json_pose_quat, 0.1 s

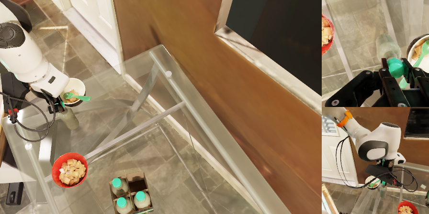R 403 -133 158, 0 0 -100, -25 97 0, 26. Camera 708 -571 971, 3 45 -89, 100 -6 0
{"arm": {"position": [0.403, -0.133, 0.158], "rotation": [0.000, 0.128, -0.992, -0.001], "gripper": 0.026}}

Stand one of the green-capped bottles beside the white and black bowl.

{"arm": {"position": [0.402, -0.135, 0.159], "gripper": 0.000}}
